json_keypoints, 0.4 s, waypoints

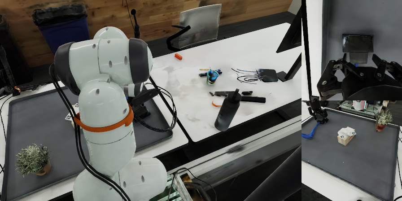R 472 -194 34, 0 0 -100, -22 98 0, 88. Camera -210 -4 880, 62 -26 -74, -39 -92 -1
{"arm": {"points": [471.8, -194.2, 154.0, 483.6, -246.8, 33.9, 460.4, -141.6, 34.0]}}

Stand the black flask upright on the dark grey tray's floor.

{"arm": {"points": [470.1, -197.4, 209.7, 480.0, -252.3, 90.5, 456.2, -147.0, 88.9]}}
